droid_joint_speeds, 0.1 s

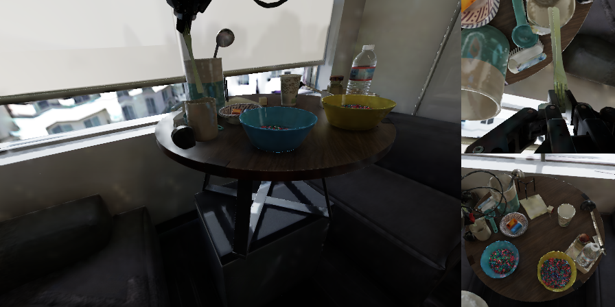R joints 10 8 18 -93 -14 130 21, 663 298 263, 50 11 -86, -22 98 0, 9. Camera 203 501 202, 73 -49 -47, -58 -82 -6

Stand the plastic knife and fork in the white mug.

[0.00, 0.00, -0.01, -0.16, -0.03, 0.16, 0.04, 0.99]
